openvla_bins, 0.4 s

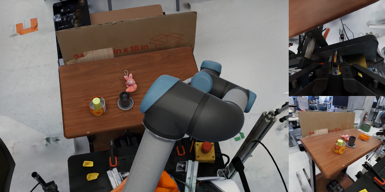R 198 159 1461, -18 94 30, 97 22 -13, 15. Camera 1364, 0 -48 -88

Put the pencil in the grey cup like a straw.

128 129 130 128 128 128 43
